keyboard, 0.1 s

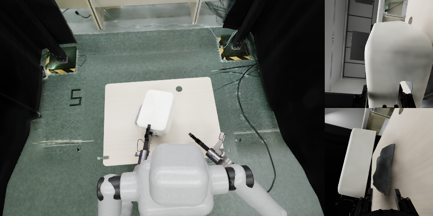R 181 1193 248, -69 19 70, 29 96 3, 42. L -75 1129 280, 17 5 98, 16 98 -7, 55. Camera 1296, 0 94 34, 100 0 0

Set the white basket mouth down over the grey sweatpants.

L> a1 f5 w1 i1 j4 x39
